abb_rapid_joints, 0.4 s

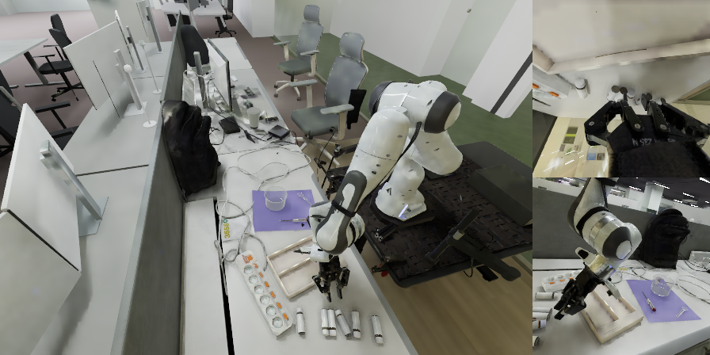R joints 12 31 14 -131 86 151 -150, 435 294 48, -1 61 -79, -100 -1 0, 38. Camera 746 550 931, -18 -71 -68, -97 25 -1
MoveAbsJ [12.1,30.9,13.7,-130.6,85.6,150.9,-149.7], vmax, fine, tool0;
g_MoveTo 38.0;

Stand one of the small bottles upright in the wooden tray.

MoveAbsJ [12.2,33.8,13.7,-129.1,87.3,151.6,-152.2], vmax, fine, tool0;
g_MoveTo 37.8;
